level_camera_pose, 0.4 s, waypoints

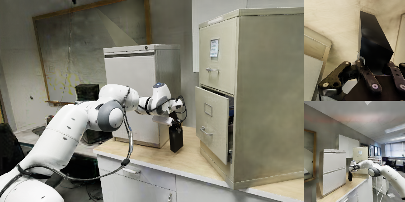R 124 480 1195, 29 90 34, -75 -1 67, 37. Camera 634, -1 23 97, 100 6 0
R531620549529590534425499567037

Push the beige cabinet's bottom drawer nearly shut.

R535626551531589534426500567000
